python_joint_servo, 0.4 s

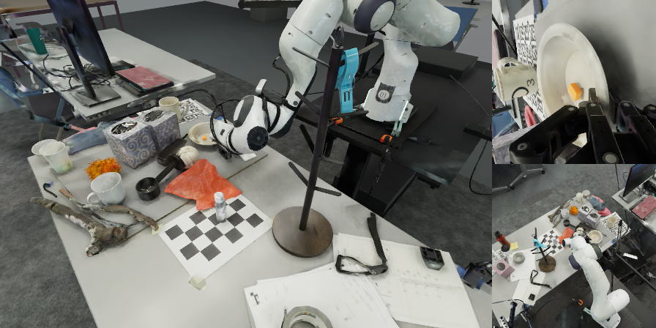R joints -11 60 -13 -92 -69 130 53, 542 -406 32, -19 -82 -54, 11 52 -84, 14. Camera 1091 308 657, -55 -54 -64, -71 71 0
arm.servo_j([-0.186, 1.039, -0.230, -1.613, -1.197, 2.265, 0.925])
arm.gripper.move(0.014)

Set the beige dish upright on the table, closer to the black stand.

arm.servo_j([-0.186, 0.975, -0.239, -1.650, -1.208, 2.275, 0.898])
